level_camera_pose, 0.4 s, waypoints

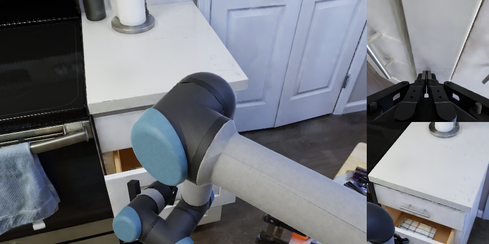R -21 833 678, 40 37 83, -12 -88 45, 1. Camera 584, 0 66 75, 100 0 0
R495708420540537583488412545001

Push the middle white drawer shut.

R494708427541538583489412545000
